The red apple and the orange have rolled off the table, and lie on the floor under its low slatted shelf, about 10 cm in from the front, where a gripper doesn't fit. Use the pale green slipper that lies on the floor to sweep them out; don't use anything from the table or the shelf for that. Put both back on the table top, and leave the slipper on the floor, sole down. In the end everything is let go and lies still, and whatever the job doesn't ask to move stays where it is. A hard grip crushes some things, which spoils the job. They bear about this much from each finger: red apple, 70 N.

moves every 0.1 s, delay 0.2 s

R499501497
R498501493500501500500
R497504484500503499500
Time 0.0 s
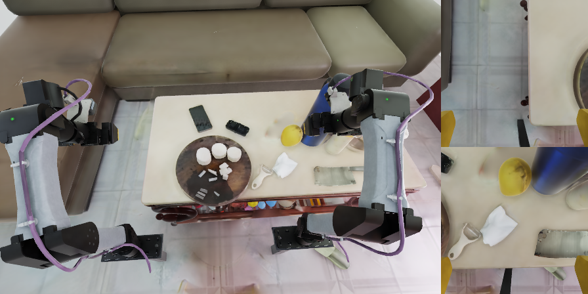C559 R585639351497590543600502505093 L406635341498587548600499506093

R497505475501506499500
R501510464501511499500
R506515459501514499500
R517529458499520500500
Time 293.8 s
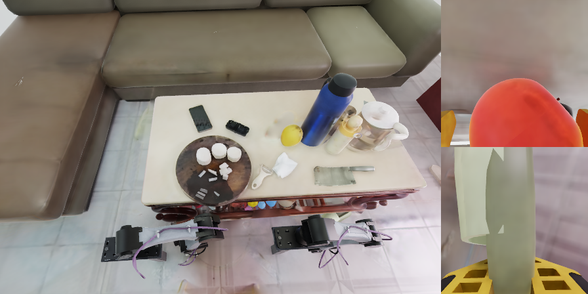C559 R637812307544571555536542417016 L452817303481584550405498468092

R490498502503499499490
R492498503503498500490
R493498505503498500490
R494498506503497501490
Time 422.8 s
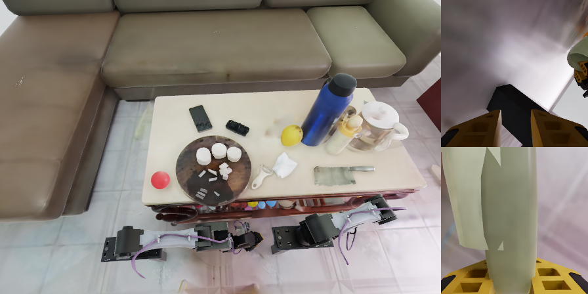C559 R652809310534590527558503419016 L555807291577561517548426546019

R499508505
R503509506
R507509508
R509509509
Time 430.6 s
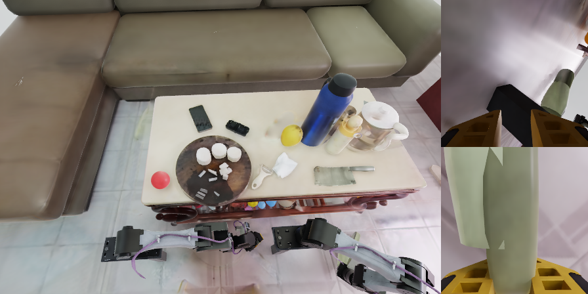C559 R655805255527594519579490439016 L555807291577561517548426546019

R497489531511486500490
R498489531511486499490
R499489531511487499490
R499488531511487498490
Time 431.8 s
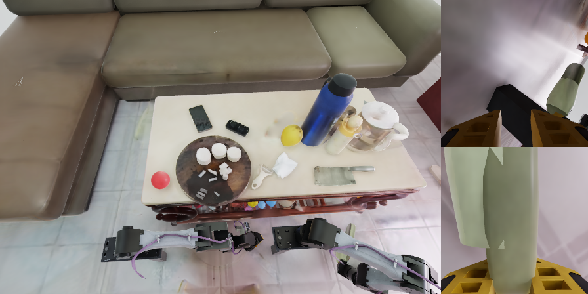C559 R655802261523593529586494450016 L555807291577561517548426546019

R503500498
R502501498
R501501498
R501501498
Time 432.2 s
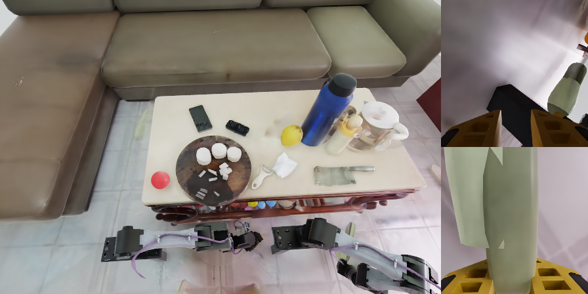C559 R655801261524592531586495450016 L555807291577561517548426546019

R501501498
R501501498
R501501498
hold
R503499498498501499490
R506498498497501499490
R517494496493501496490
R526490495490500495490
R539485493485499492490
R551480488482500490490
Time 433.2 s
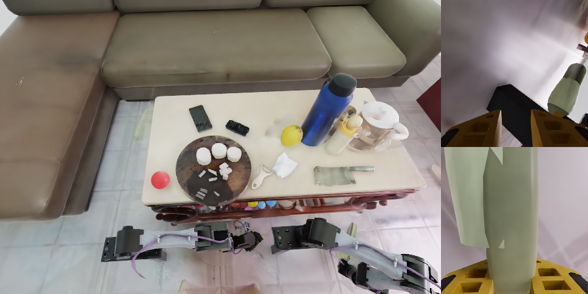C559 R657801262525592529586492449016 L555807291577561517548426546019

R558478486480500487490
R562478484479500486490
R565479484479500484490
R568479484480499482490
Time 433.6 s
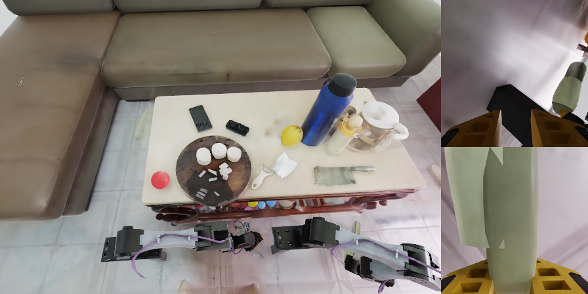C559 R666798264530593519587481454016 L555807291577561517548426546019

R569479484481498481490
R569479485483496481490
R567481486484494482490
R562485488484492483490
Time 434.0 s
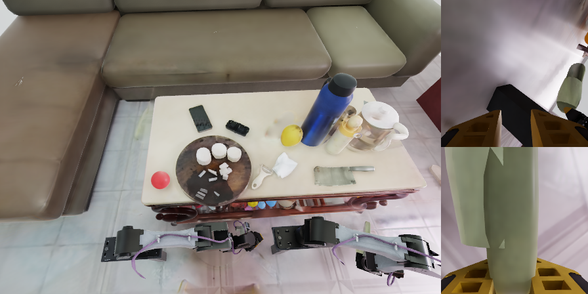C559 R682795263542590507585463461016 L555807291577561517548426546019

R557490491485490484490
R550496494485489485490
R545501499486487486490
R544501502487486486490
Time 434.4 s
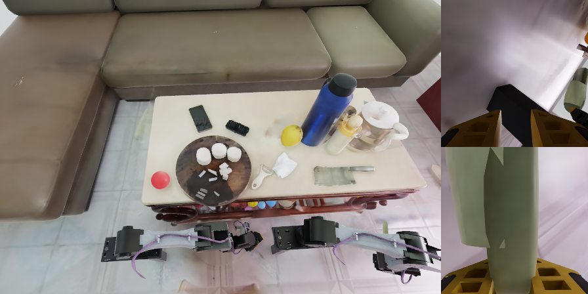C559 R700788262556583503580447471016 L555807291577561517548426546019

R545498510488485485490
R546496517490484484490
R543496525491484484490
R540497530493484485490
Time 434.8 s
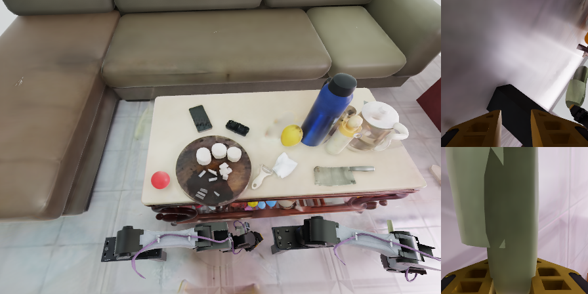C559 R715788263567575504574434488016 L555807291577561517548426546019

R535498533493484486490
R532498534494484486490
R527498534494485486490
R523499535495485487490
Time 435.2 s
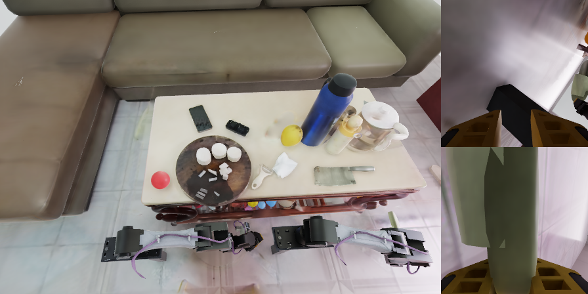C559 R728787273575565512566425502016 L555807291577561517548426546019

R519499534495486489490
R517499534495487489490
R514498531495489491490
R512498529496490492490
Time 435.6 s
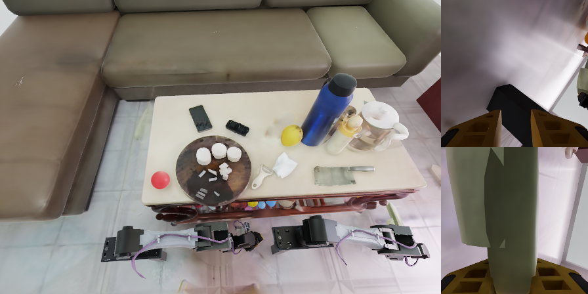C559 R735786284579557522555418513016 L555807291577561517548426546019

R507500522496493494490
R505501515497495495490
R502503508497497496490
R501503503498499496490
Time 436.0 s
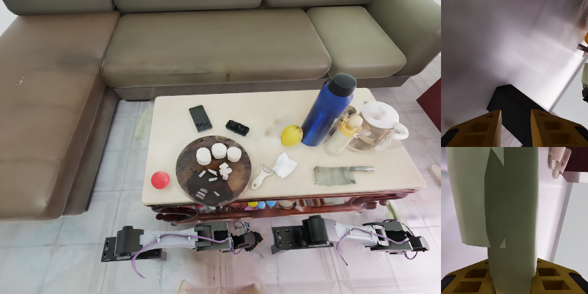C559 R738784293580552529549415520016 L555807291577561517548426546019

R500503501498499497490
R501502501498500497490
R501502501498500497490
R501501500498500496490
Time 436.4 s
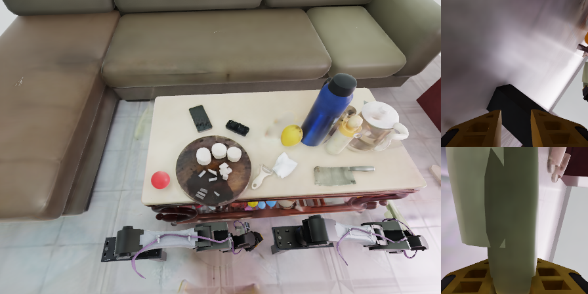C559 R738785294580552530548415521016 L555807291577561517548426546019

R501501500498500497490
R502499500498500497490
R504495500499500497490
R505493500499501497490
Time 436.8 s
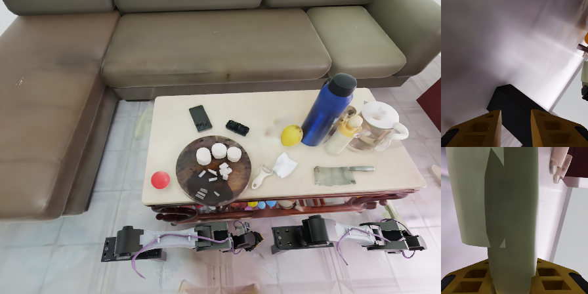C559 R737786294579553531548415522016 L555807291577561517548426546019

R504493499499501497490
R504494498
R504495498
R503496498
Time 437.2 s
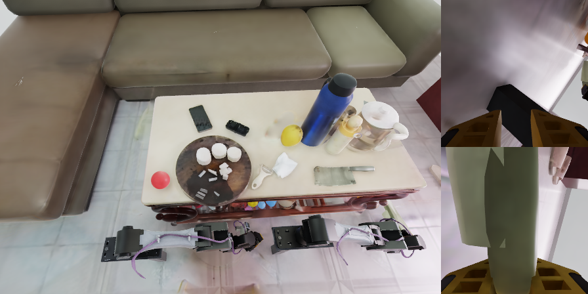C559 R738786294580552531547415523016 L555807291577561517548426546019

R502497498
R502497499
R501498499
hold
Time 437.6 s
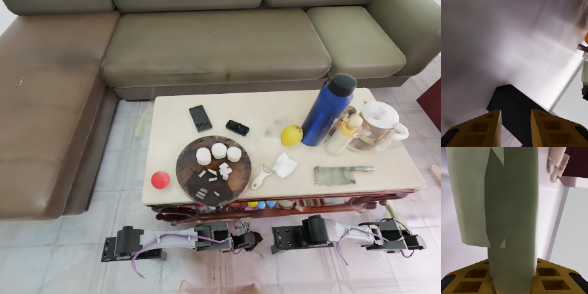C559 R738786294581551530546414523016 L555807291577561517548426546019

hold
R500499503501499500490
R500499506501497499490
R499497514501494498490
R498496522502491497490
R497496528502488496490
R495496530502486495490
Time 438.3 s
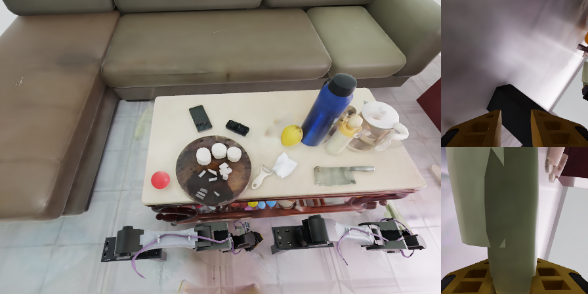C559 R738785295581550530544414523016 L555807291577561517548426546019

R494497528502485495490
R492500526501486495490
R490503522501487496490
R488505522500487496490
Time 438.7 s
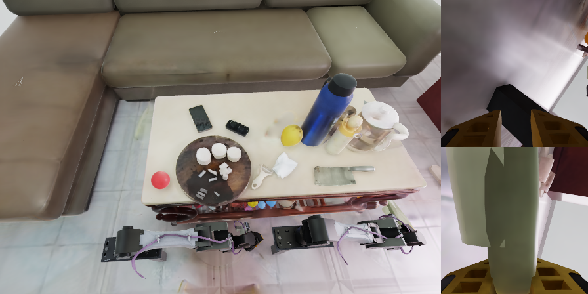C559 R739782302580545539537411527016 L555807291577561517548426546019

R489504519499488496490
R491503517498489496490
R492503512498490496490
R492504509497491496490
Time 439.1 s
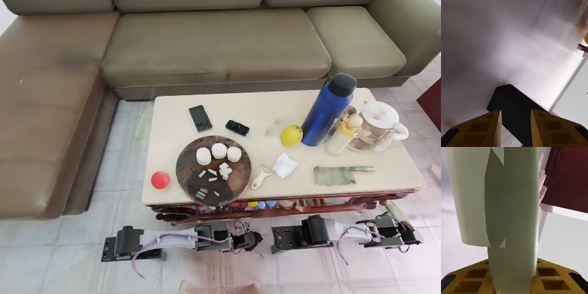C559 R737781306578542546530410531016 L555807291577561517548426546019

R492507506497493497490
R491509504497494498490
R491509503498495500490
R492509503500496501490
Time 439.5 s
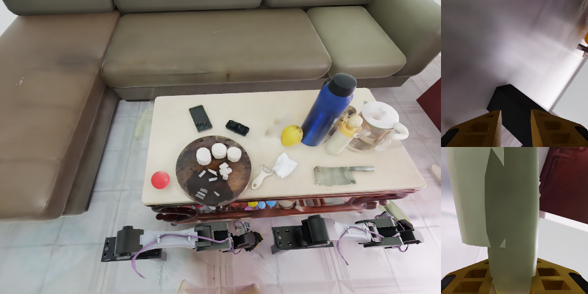C559 R737780308578540549524410536016 L555807291577561517548426546019

R492509503501497501490
R492508503501497502490
R492508503501497502490
R493508502501497502490
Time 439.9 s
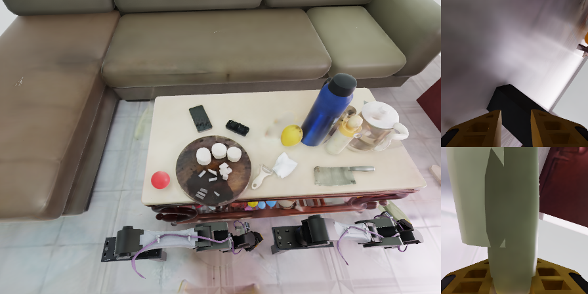C559 R737781308578540549522410538016 L555807291577561517548426546019

R493508501
R494508500
R497504500
hold
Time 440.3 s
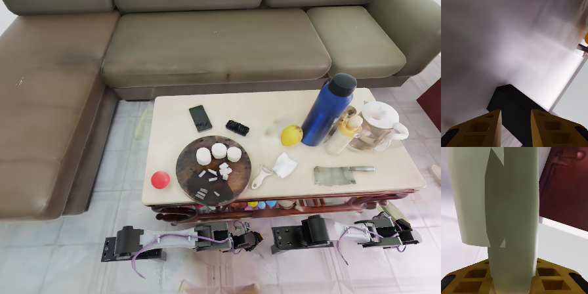C559 R736782309576540551522410538016 L555807291577561517548426546019

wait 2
R500502499499500500490
R500503499498500500490
R499504499497500500490
R499505498496500501490
R498508497496502502490
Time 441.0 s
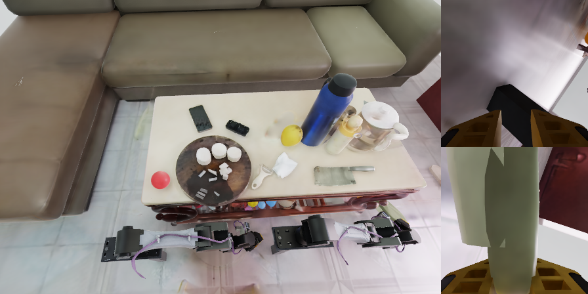C559 R735783309575540552521410538016 L555807291577561517548426546019

R497512496496503503490
R497513493497505504490
R498513488497506504490
R498512486497506505490
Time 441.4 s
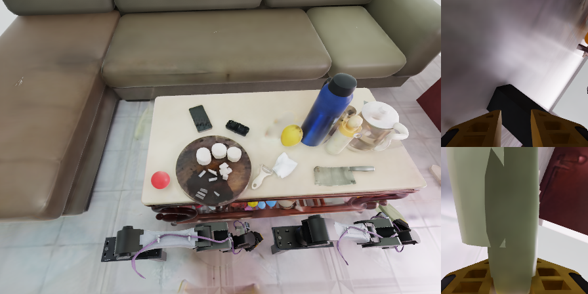C559 R734783309575541551521411541016 L555807291577561517548426546019

R498511484498506505490
R499510484498505505490
R502505481498506504490
R504503479498506504490
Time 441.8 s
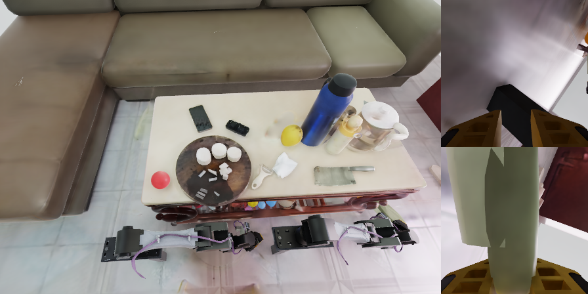C559 R734785308576543550523412541016 L555807291577561517548426546019

R504502479498506504490
R504502482498506504490
R503502484498505504490
R504501486498505504490
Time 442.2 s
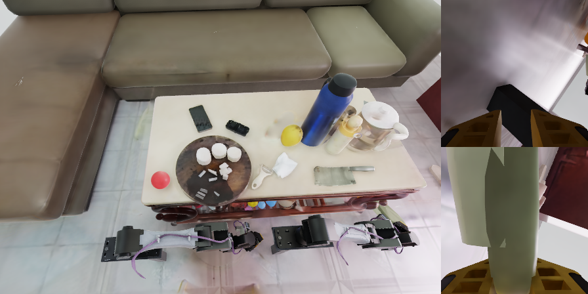C559 R734785306576543548524412541016 L555807291577561517548426546019

R504500487498505503490
R505500488498504503490
R505500488498504503490
R505499489498504502490
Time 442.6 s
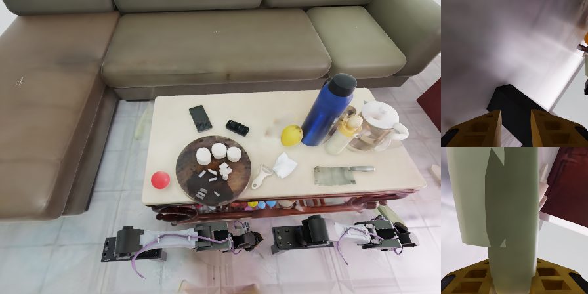C559 R734786305576543548525412541016 L555807291577561517548426546019

R505498490498503502490
R505498492498503502490
R505497493497502501490
R504497495498502500490
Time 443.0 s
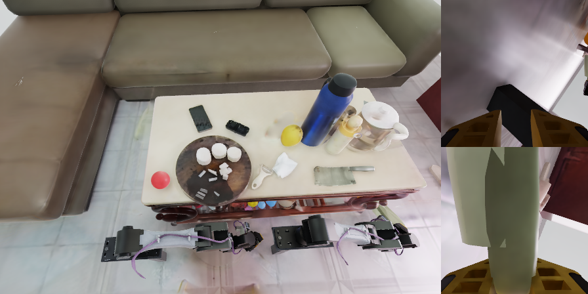C559 R733787304576545547527412540016 L555807291577561517548426546019

R503498496
R502499497
hold
hold
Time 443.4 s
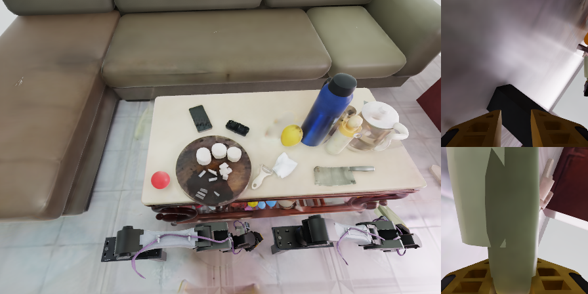C559 R734786303576546546529413540016 L555807291577561517548426546019

hold
hold
hold
hold
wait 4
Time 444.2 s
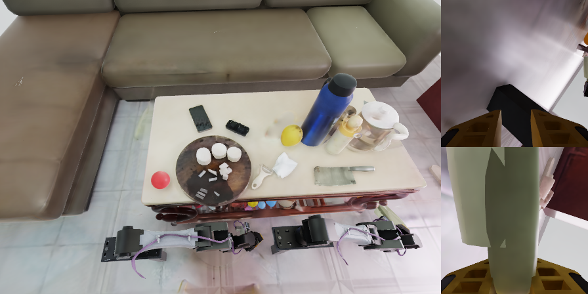C559 R735786302576547545529413541016 L555807291577561517548426546019

hold
R499501501
R499501501
R499502499
R499501497
R499502496500501501490
R497503495
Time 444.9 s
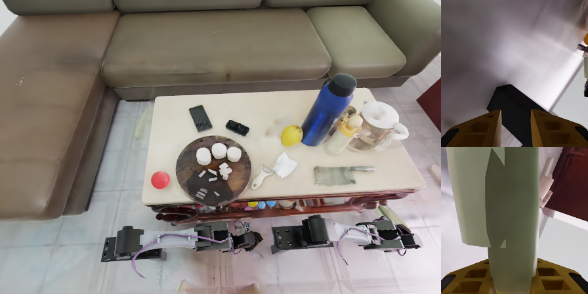C559 R735785302577546545528413541016 L555807291577561517548426546019

R497503497
R496503499502500502490
R496503502
R496503504502499502490
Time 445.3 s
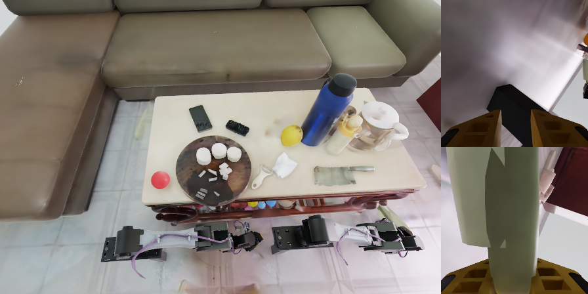C559 R736785299578546542528414542016 L555807291577561517548426546019

R495503508503498502490
R495502511504497502490
R494502513505496502490
R494502513506496503490
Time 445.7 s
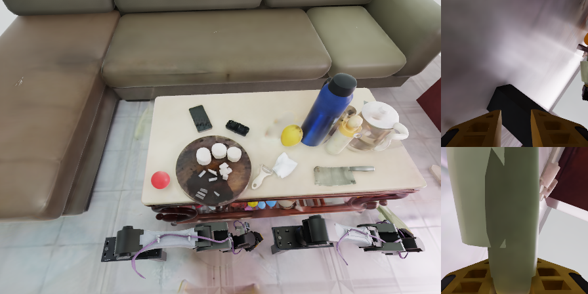C559 R737785296580547538529415544016 L555807291577561517548426546019

R495502513505496502490
R495501512505496502490
R496500510505497502490
R497500507504498501490
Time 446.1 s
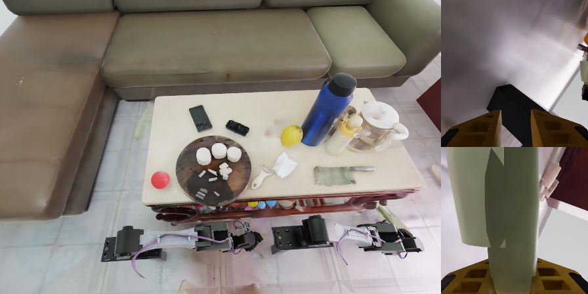C559 R736786296579547539530415543016 L555807291577561517548426546019

R500497506502498500490
R503494504
R503494503
R504495502
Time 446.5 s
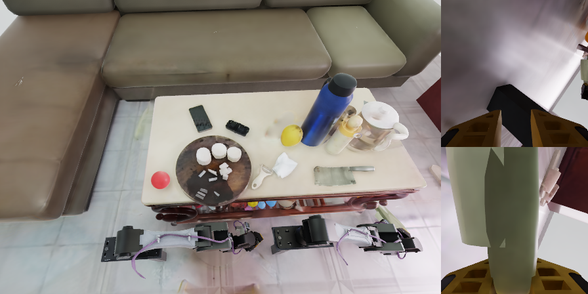C559 R734787297577548541531414541016 L555807291577561517548426546019

R504495501
R504494501
R504494501
R504494501
R504495501
R504495501
R503496500
R503496500
R503496500
R503497499
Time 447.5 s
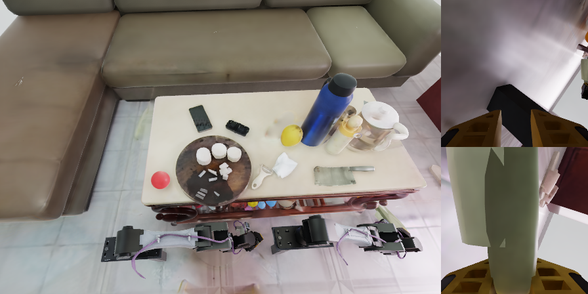C559 R734787298577548542531414541016 L555807291577561517548426546019

R502497498
R502498498
R502498498
R502498498
R502498498
R502498498
R501498498
R501499498
R501499498
R501500498
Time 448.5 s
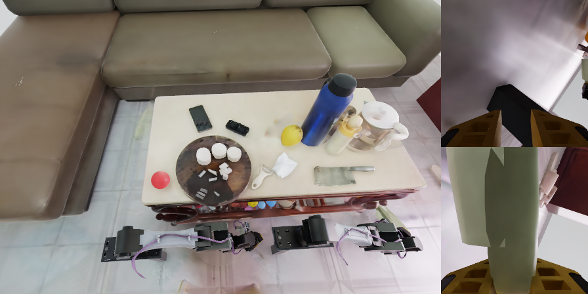C559 R735787299577547543530414541016 L555807291577561517548426546019

R500500498
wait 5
R501500498501502500490
R501500498503503501490
R502499497505504502490
R502499497508506503490
R502496502509504502490
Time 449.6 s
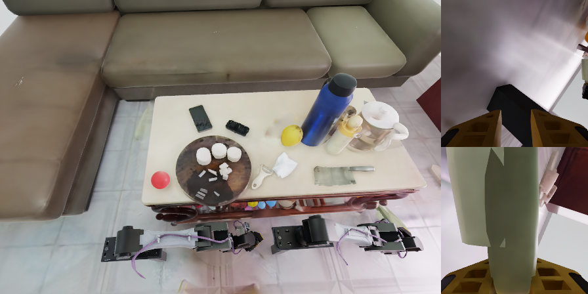C559 R735786298577547542531414541016 L555807291577561517548426546019

R502494508509502500490
R501492516507497498490
R500490524506493497490
R499490530504489496490
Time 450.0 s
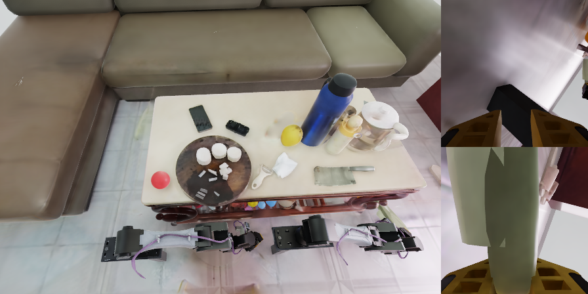C559 R735786298578547542534413535016 L555807291577561517548426546019

R498489534503487495490
R497489532501487494490
R494494528500487494490
R491500520499490495490
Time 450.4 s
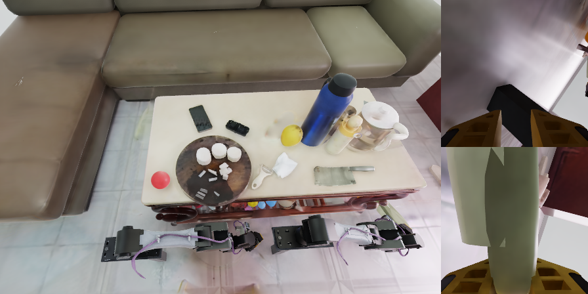C559 R736783304576544548529411535016 L555807291577561517548426546019

R490503513500493495490
R489506508500496496490
R487511505500497498490
R487514505
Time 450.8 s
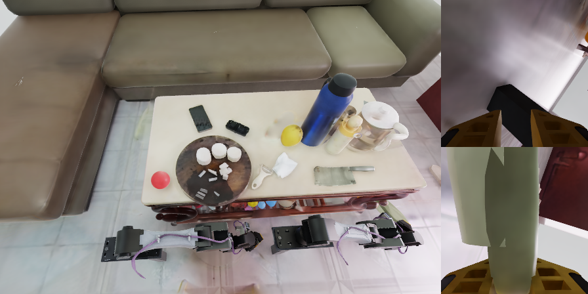C559 R735782308575541552524410537016 L555807291577561517548426546019

R490510505501497500490
R491508505
R491509505
R491509505
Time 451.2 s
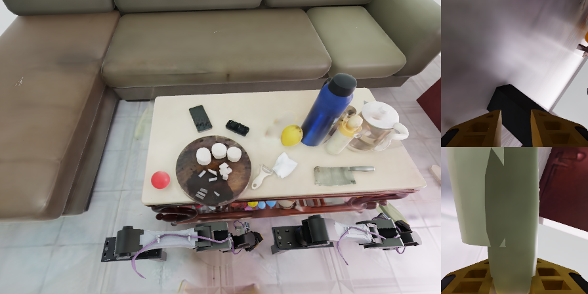C559 R734782308575540552522410538016 L555807291577561517548426546019

R491509505
R491509505
R491510504
R491511503
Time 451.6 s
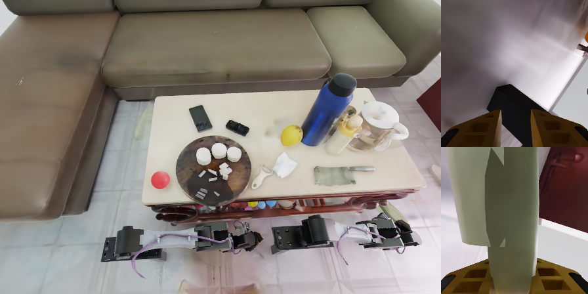C559 R735782308575539553521410537016 L555807291577561517548426546019

R492512502
R492513501
R492513501
R494509501
